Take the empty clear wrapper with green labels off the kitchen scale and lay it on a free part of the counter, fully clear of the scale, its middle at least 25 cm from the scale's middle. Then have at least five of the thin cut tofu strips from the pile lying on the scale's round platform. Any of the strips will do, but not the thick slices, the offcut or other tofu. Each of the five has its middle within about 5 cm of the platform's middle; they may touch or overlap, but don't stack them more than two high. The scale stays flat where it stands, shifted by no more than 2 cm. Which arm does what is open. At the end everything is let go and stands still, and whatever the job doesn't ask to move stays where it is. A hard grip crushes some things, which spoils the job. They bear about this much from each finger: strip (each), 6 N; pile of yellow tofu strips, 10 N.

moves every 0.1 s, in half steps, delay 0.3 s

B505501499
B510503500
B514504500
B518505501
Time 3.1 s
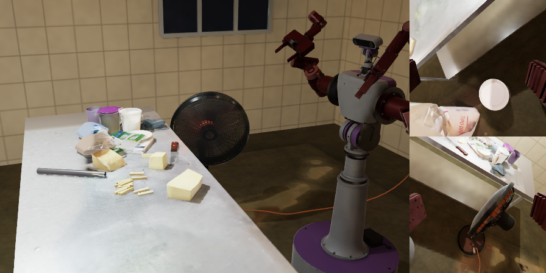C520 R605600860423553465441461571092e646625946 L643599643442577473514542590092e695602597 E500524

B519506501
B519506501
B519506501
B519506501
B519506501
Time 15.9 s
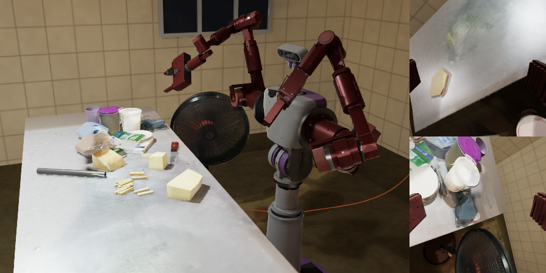C520 R445623778432549554496423564092e537552808 L547598558442577471510542590092e602602515 E500524

R437594440540476499500e408514314
R447602434536472494500e418534325
R460608430530470492500e431548340
R474608433524470491500e443558357
R486604436520472490500e455560378
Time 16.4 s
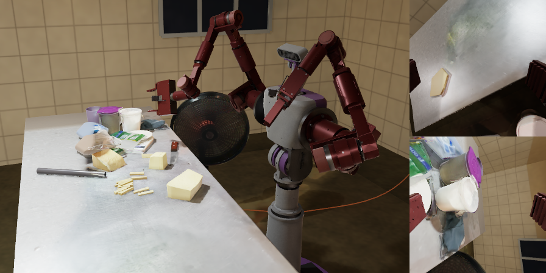C520 R427646764422527556490406532092e515548762 L547598558442577471510542590092e602602515 E500524

R496594443517474488500e466558398
R501580454511478490500e477550421
R502560468508484493500e485540442
R502536481506492496500e491526467
R502514492e495510487
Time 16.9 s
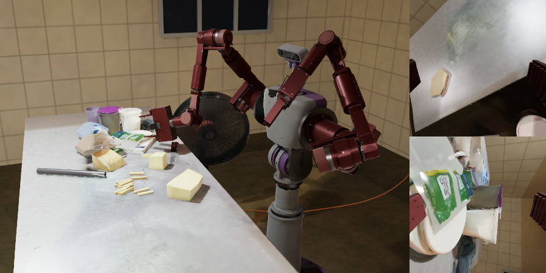C520 R423671749412526540477404512092e503560733 L547598558442577471510542590092e602602515 E500524

hold
hold
hold
hold
R489502506
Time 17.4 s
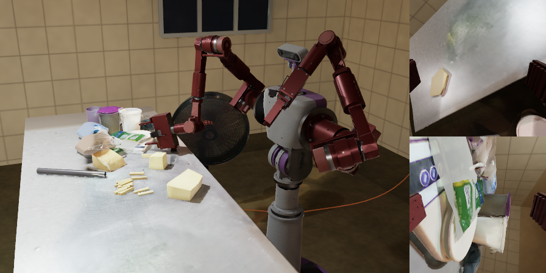C520 R424676747411527538474404509092e500565728 L547598558442577471510542590092e602602515 E500524

R480504510
R476504513e456506552
R474504512500502500500e449506562
R474508514
R477506511498502499500
R477502511e479504532
R474500512e477504536
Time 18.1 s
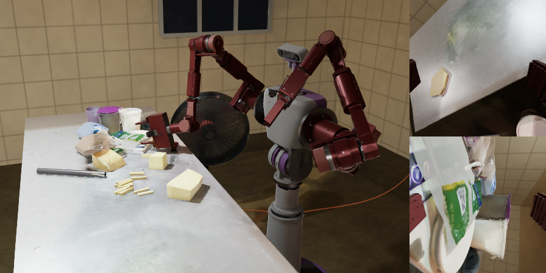C520 R418676749411527538475404509092e494566735 L547598558442577471510542590092e602602514 E500524

R475502515
R474502512
R477500511
R489500506501500498460
R497502501501500498460
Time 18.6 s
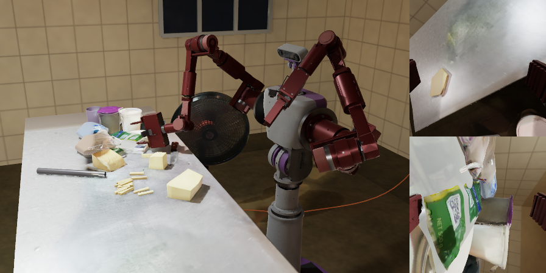C520 R411677752412527538475404510092e490567740 L547598558442577471510542590092e602602514 E500524

R500500500500500500460
R500500500500500500460
R500500500500500500460
R500500500500500500474
R500500500500500500494
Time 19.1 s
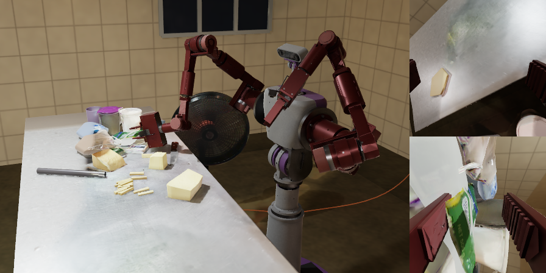C520 R410677753412528538474404509025e489567742 L547598558442577471510542590092e602602514 E500524

hold
hold
hold
hold
R504490502503500504498
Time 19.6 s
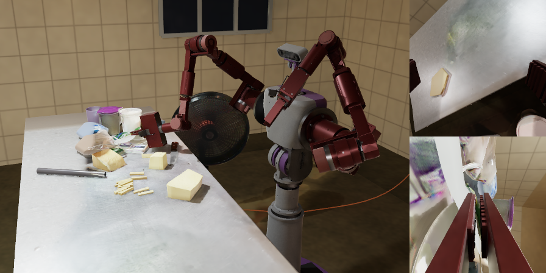C520 R410677753412528538474404509003e490567741 L547598558442577471510542590092e602602514 E500524

R508478502504500506498
R508472502503500508498
R508472502503500508498e504494506
R508472502503500508498e502494510
R506472501503500508498
R506472501504500506498
R508474502504500506498
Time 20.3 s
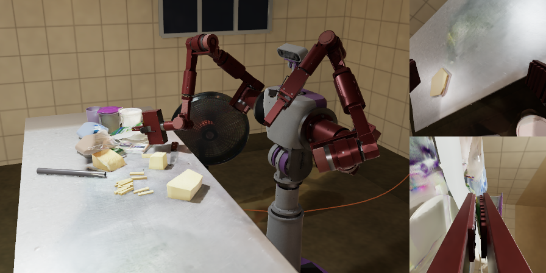C520 R412669754410519539482402506002e491566741 L547598558442577471510542590092e602602514 E500524

R506482501
R503494499e496500509
Re493502510
hold
hold
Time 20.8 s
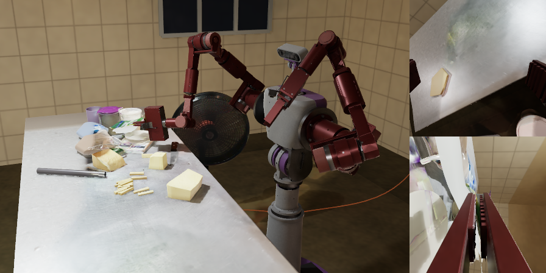C520 R413665754409515540485401504002e493564741 L547598558442577471510542590092e602602514 E500524

hold
R487482472499496502498e513492491
R460438402501482507498e554472465
R440382325502466514498e598454440
R446344279505458518498e627452431
R470344288509462518498e625462439
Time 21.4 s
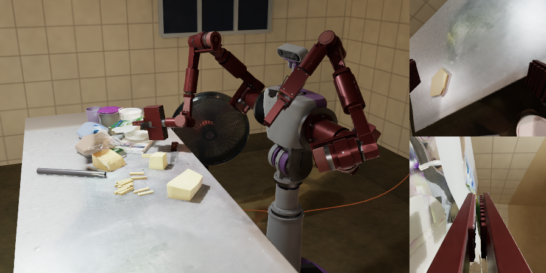C520 R409660746407514535486401503002e499562738 L547598558442577471510542590092e602602514 E500524

R492388355508474512498e587480459
R501454441502490505498e538492485
R501490489
hold
hold
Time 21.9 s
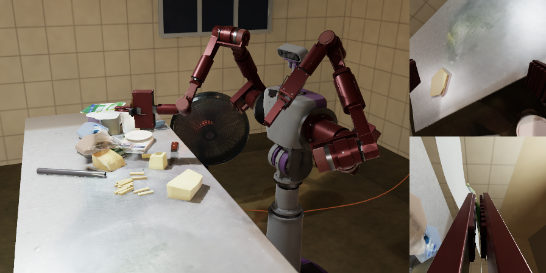C520 R402630703400502509498400496002e520554727 L547598558442577471510542590092e602602514 E500524

hold
R496510485501496498498e494504499
R489532442502490492498e476512495
R484562387503480484498e453526491
R483588338504472478498e433540489
R486602306504466473498e416556487
R491604291501462474498e407570486
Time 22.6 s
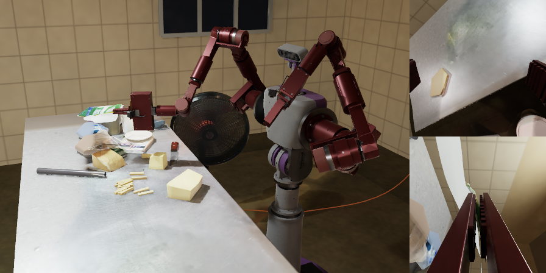C520 R400636692400507502493400494002e515558725 L547598558442577471510542590092e602602514 E500524

R491594291500462476498e405584487
R488584303498464479498e407596488
R479568327497470483498e412602490
R467558361497474488498e421606494
R456548396497480492498e433602497
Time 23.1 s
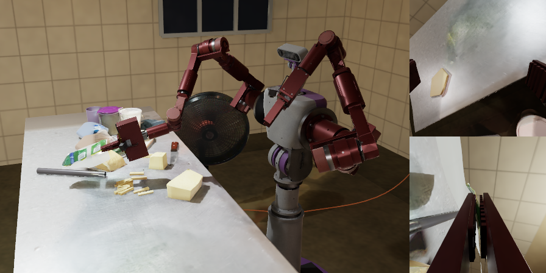C520 R397662633410530467474405485002e492578723 L547598558442577471510542590092e602602514 E500524

R446544431498486495498e445596499
R447538458499492497498e460582501
R454530481e472562503
R471520491e484536501
R487510499e495514502
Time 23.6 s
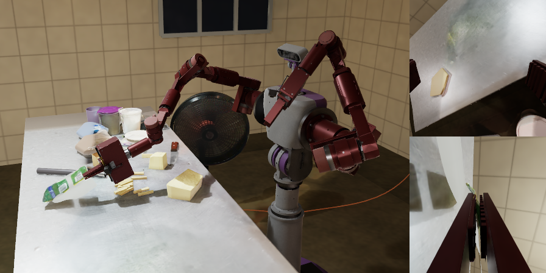C520 R387672612418533454472406482002e478598721 L547598558442577471510542590092e602602514 E500524

hold
hold
hold
hold
R500508500503498495540
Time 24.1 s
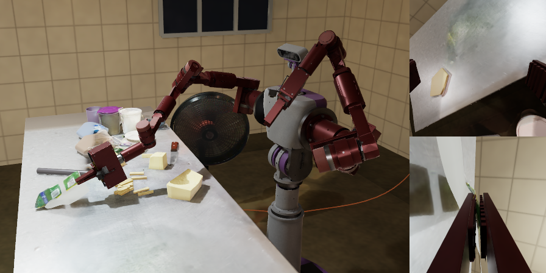C520 R383674611418533454472406482002e475605722 L547598558442577471510542590092e602602514 E500524

R500516500505498489540
R499522502508500482540
R502528501511500476530
R502528501511502476517
R502526501510502478500
R507520503506502483500e490524507
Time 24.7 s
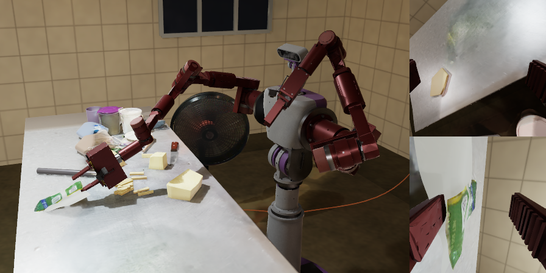C520 R383679611423546456461411475068e474607722 L547598558442577471510542590092e602602514 E500524

R513516506503502488500e490516511
R515510511
R519504511
R517500510
R515498509
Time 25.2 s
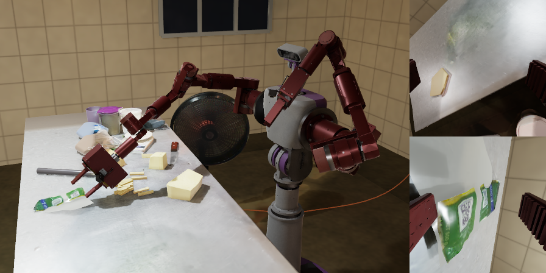C520 R386684612429558459450419471071e473610723 L547598558442577471510542590092e602602514 E500524

R514500509
R508500506
R506488505503500495500
R510480507507500490500
R513474506505500489500
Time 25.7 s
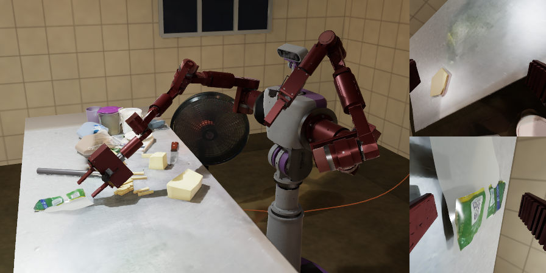C520 R390684614430558459450419471071e472607726 L547598558442577471510542590092e602602514 E500524

R513476506505500489500
R510476507506500487500
R507486503503500493500
R502494501
hold
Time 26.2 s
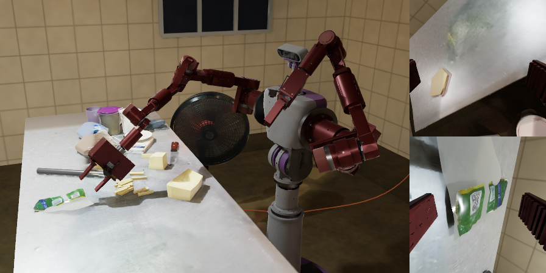C520 R393678616436567463443426465071e473604727 L547598558442577471510542590092e602602514 E500524

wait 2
R503504499499504497500e500502500
R512506499495510491500e499508497
R526512497490518484500e498512495
R537516495486526478500e500518491
R547518498485534471500e500524487
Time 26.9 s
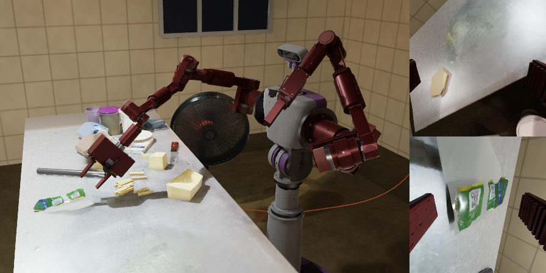C520 R393677616437569464439427468071e473605727 L547598558442577471510542590092e602602514 E500524

R558518498483540466500e499530484
R565520502482546463500e500534482
R573518505483552461500e502534481
R578516512484556457500e503536479
R583512516487558457500e502536481
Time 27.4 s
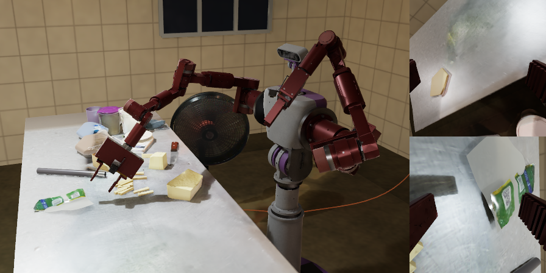C520 R407682616447580473416446504071e473611724 L547598558442577471510542590092e602602514 E500524

R585508522489560457500e505534480
R585502526493560457500e504532482
R579498530499556460500e507530481
R574494530502552463500e506528483
R568492529503548466500e504524486
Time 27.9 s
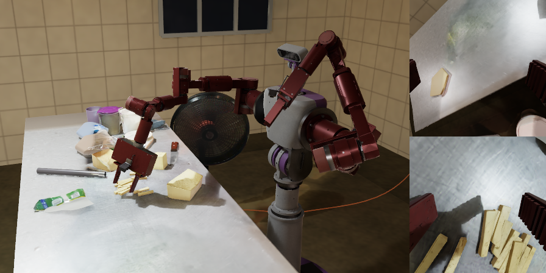C520 R430684623474596489422486560071e473620719 L547598558442577471510542590092e602602514 E500524

R560490528505542471500e502522490
R548490525507532477500e504518491
R535492519504522482500e503512495
R519496511502514490500e500508500
R507498503e501502498
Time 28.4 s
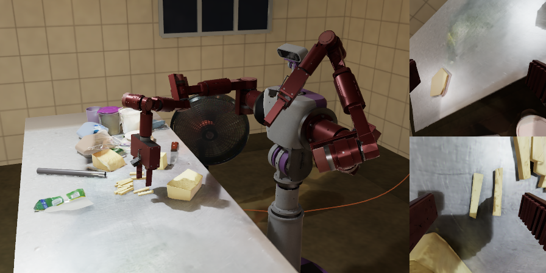C520 R445681630497600498448500586071e475625716 L547598558442577471510542590092e602602514 E500524

hold
hold
hold
hold
R500510500500500500460
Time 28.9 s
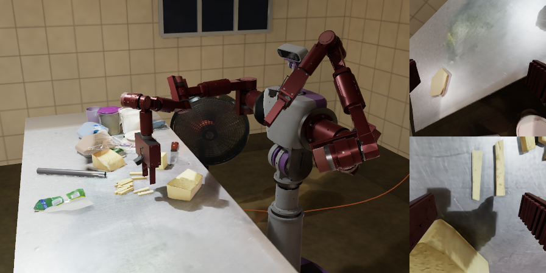C520 R447681631500600499452501588071e475627715 L547598558442577471510542590092e602602514 E500524

R500518500500502500460
R501518498500502500467
R501516498500500500482
R500516500500500500493
R500514500
R500512500
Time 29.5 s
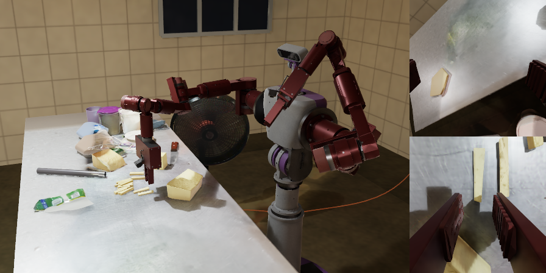C520 R448685630501600499453501588020e475628715 L547598558442577471510542590092e602602514 E500524

R500510500
R500510500500502500500
R500510500
R500508500
R500506500
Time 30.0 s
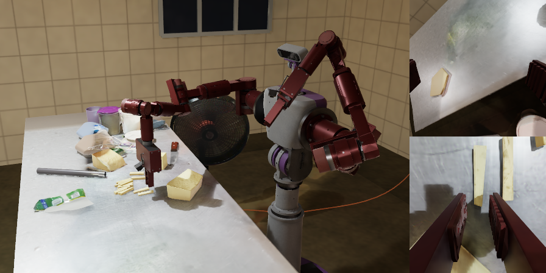C520 R448687630501600499453501588018e474630715 L547598558442577471510542590092e602602514 E500524

R500506500
R500506500
R500506500
R500506500
R500506500
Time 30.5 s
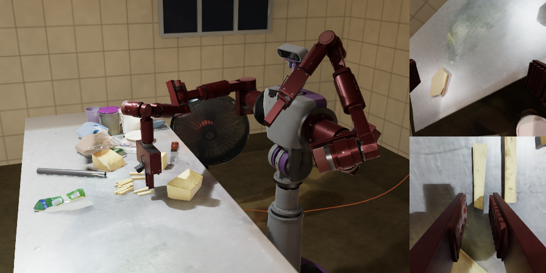C520 R448689630501600499454501589018e474631716 L547598558442577471510542590092e602602514 E500524

R500506500500502500500
R500504500
R500504500
R500506500
R501506498
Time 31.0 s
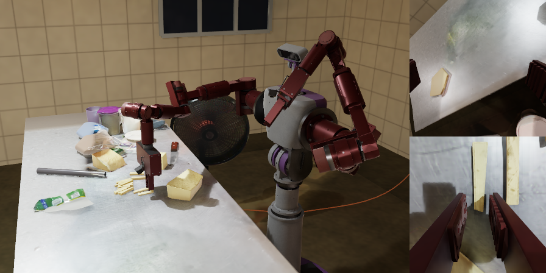C520 R448690630501600499454501589018e474632716 L547598558442577471510542590092e602602514 E500524

R500506500
R498504499
hold
hold
hold
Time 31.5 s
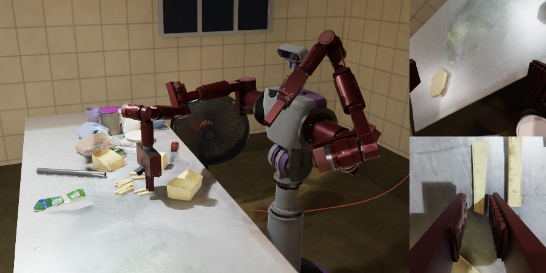C520 R448692630501600499455501589018e474633716 L547598558442577471510542590092e602602514 E500524

hold
R500508500
R500514500
R500516500
R500514500
R500510500
R500504500500502500490
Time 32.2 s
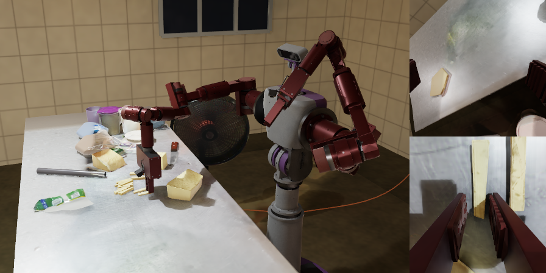C520 R448694630501600499454501589018e474634716 L547598558442577471510542590092e602602514 E500524

R500502500500502500490
hold
hold
hold
hold
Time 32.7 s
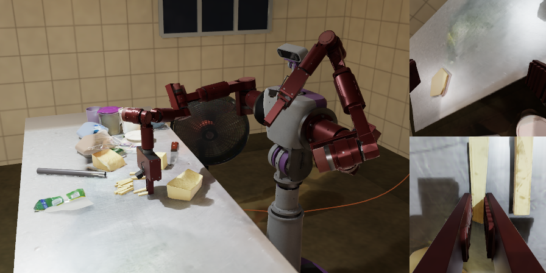C520 R448695630501600499455501589008e474634716 L547598558442577471510542590092e602602514 E500524

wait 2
R498488499
R498476499
R500470500
R500470500
R500482500
R500494500
hold
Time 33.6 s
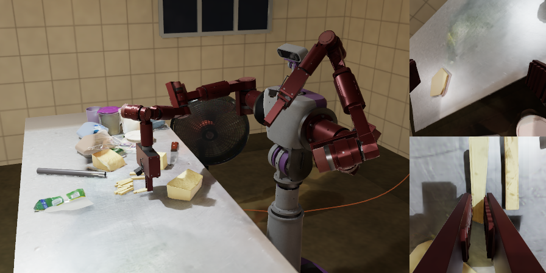C520 R447690630500600499456501590008e474632716 L547598558442577471510542590092e602602514 E500524

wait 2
R490496507499500502500e495496506
R462484529501504507500e484486526
R426468560500512513500e471470553
R394450594500518518500e459454583
R373438630503522521500e456440608
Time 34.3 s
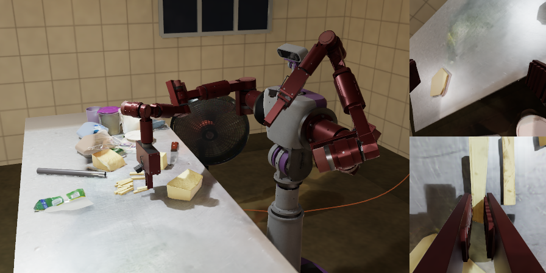C520 R444688632498600499456500590008e472629720 L548598557443577471510542590092e602602514 E500524

R365430664503528521500e457430632
R368426696503532521500e468424657
R382430725505536518500e483420676
R407442748503538512500e502424689
R438456763499540506500e522436701
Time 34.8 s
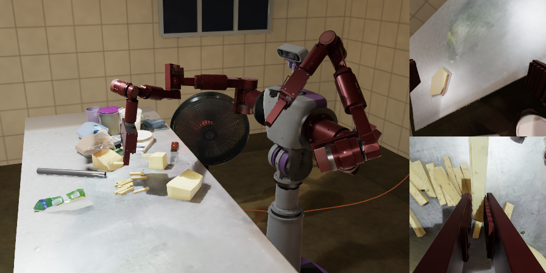C520 R413672668480598503477492597008e464615748 L548598557443577471510542590092e603602515 E500524

R472476765497544501500e544450702
R506498755495544496500e561466693
R537520734492542489500e576484682
R561538704487538485500e584502664
R575550668484534483500e584516641
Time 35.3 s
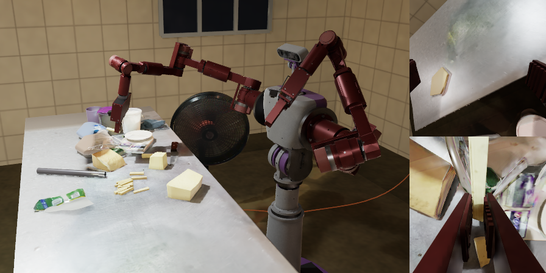C520 R400664733479597511514491599008e470601795 L548598557443577471510542590092e603602515 E500524

R578554630484530483500e580524617
R573550594485526484500e567526589
R558540560488518488500e551524561
R534524531492510494500e530516536
R513508510e511506514
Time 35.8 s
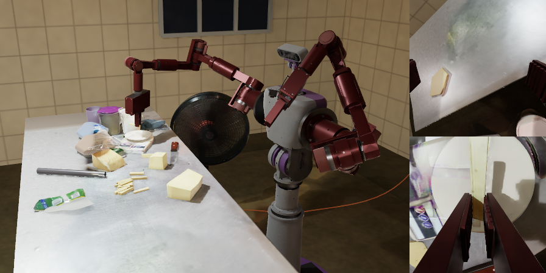C520 R418676775496600503542499591008e488602829 L547598558443577471510542590092e602602514 E500524

hold
hold
hold
hold
R500512500
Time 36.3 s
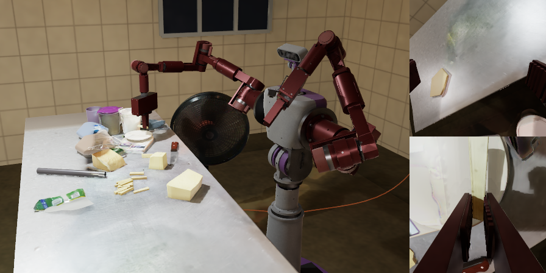C520 R423679779499600499546502589008e494605836 L547598558442577471510542590092e602602514 E500524

R500522500
R499524502
R499522502
R499518502
R500508500501500498506
R500502500501500498506
hold
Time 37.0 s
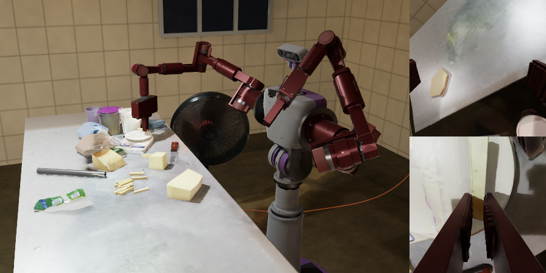C520 R423684779499600499547502588008e494606837 L547598558442577471510542590092e602602514 E500524

hold
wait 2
R498488499
R498476499
R501472498
R501478498
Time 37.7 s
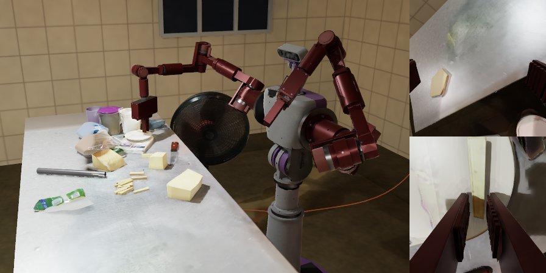C520 R423684779500600499547501588014e494606836 L547598558442577471510542590092e602602514 E500524

R498478499499500502508
R498474499500500500508
R500480500
R500492500
hold
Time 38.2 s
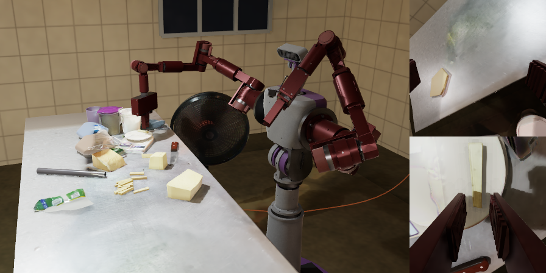C520 R423677779500600499547501588021e494604836 L547598558442577471510542590092e602602514 E500525

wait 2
R492496490501498503500e491496491
R470484460506490505500e470484464
R447470416511482510500e438474425
R432468365513474510500e415474388
R436480314513468510500e401484351
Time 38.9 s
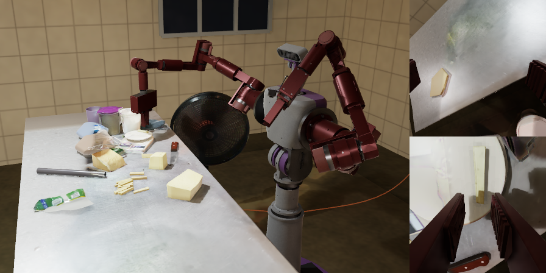C520 R420674776498600501545500589021e489603829 L547598558442577471510542590092e602602514 E500524

R454502265510462507500e398504321
R486526229505458503500e407528301
R524552214500456496500e424552293
R561570220496458489500e448570298
R589576246493464486500e473578316
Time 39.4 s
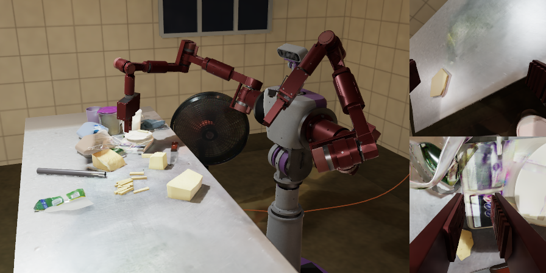C520 R408673717488599507512495599021e469604789 L547598558442577471510542590092e602602514 E500524

R602572289492472485500e492574346
R593558345493480486500e505562385
R563536408496488489500e507540428
R527516466500494496500e504516473
R504504495
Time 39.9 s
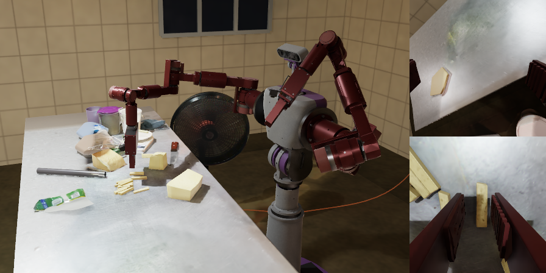C520 R430689662499600499485501599021e461617752 L548598557443577471509542590092e603602514 E500524

hold
hold
hold
R502508505500506500500
R504514511500510500500
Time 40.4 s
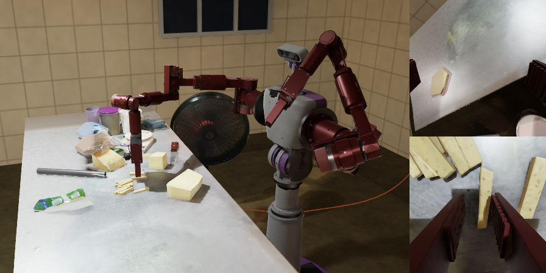C520 R432690660500600499484501599021e461621746 L548598557443577471510542590092e603602514 E500524

R502512510500508500500
R501514507
R501514503
R500516500
R500512500
R500506500500500500486
